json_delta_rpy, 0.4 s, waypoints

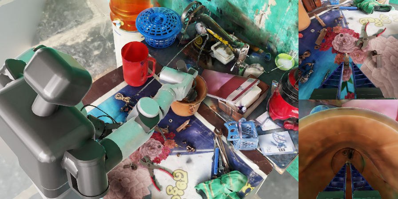R 605 -79 58, 43 10 -90, 23 -97 0, 14. L 268 -64 19, 49 -64 -59, -80 -60 0, 25. Camera -202 -676 1540, 38 40 -83, 72 -69 0

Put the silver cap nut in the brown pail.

{"right": {"position": {"x": 0.5, "y": 2.4, "z": 1.1}, "rotation": {"roll": 0.0, "pitch": 0.1, "yaw": 0.2}, "grip": 0.00}, "left": {"position": {"x": -0.7, "y": 5.6, "z": -8.8}, "rotation": {"roll": -11.3, "pitch": -8.6, "yaw": 1.3}, "grip": 0.25}}
